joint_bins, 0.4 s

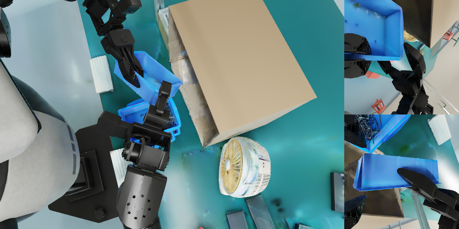R joints -56 -49 74 -142 15 32 41, 360 82 312, 31 74 -59, 50 40 77, 92. L joints 20 62 22 -132 86 54 -34, 306 126 329, 15 -93 -33, -73 -33 60, 3. Camera 321 -160 952, 8 25 -96, 95 -31 0

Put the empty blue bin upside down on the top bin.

128 133 131 133 131 129 127 254 128 128 128 128 128 128 128 0
